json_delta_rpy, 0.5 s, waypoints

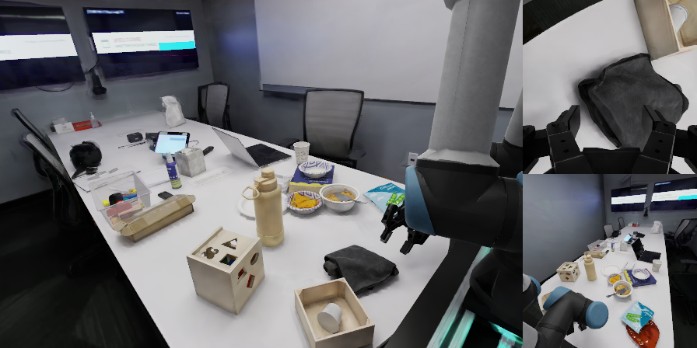R 252 -83 82, 12 65 -75, 61 55 57, 58. Camera 28 535 589, 71 -56 -42, -65 -76 -9

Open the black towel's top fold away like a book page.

{"arm": {"position": {"x": -5.1, "y": 4.6, "z": -19.1}, "rotation": {"roll": 1.6, "pitch": -16.5, "yaw": 21.4}}}
